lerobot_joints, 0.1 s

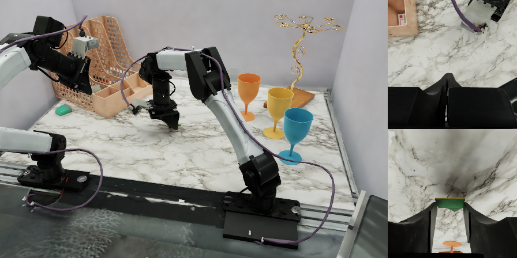R joints 49 142 125 -76 -2 -73, 324 25 35, -8 1 -100, 85 53 -6, 39. L joints -5 39 52 -55 19 15, 188 245 220, 67 -38 -64, -49 -87 2, 0. Camera -641 -243 687, 81 16 -56, 19 -98 0
{"right_j1.pos": 49.1, "right_j2.pos": 141.6, "right_j3.pos": 125.4, "right_j4.pos": -75.5, "right_j5.pos": -2.4, "right_j6.pos": -73.5, "right_grip.pos": 45, "left_j1.pos": -5.5, "left_j2.pos": 38.7, "left_j3.pos": 51.7, "left_j4.pos": -54.7, "left_j5.pos": 19.1, "left_j6.pos": 15.2, "left_grip.pos": 0}

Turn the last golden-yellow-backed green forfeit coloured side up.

{"right_j1.pos": 41.0, "right_j2.pos": 128.9, "right_j3.pos": 114.4, "right_j4.pos": -62.6, "right_j5.pos": -27.7, "right_j6.pos": -71.0, "right_grip.pos": 39, "left_j1.pos": -5.5, "left_j2.pos": 38.7, "left_j3.pos": 51.7, "left_j4.pos": -54.7, "left_j5.pos": 19.1, "left_j6.pos": 15.2, "left_grip.pos": 0}
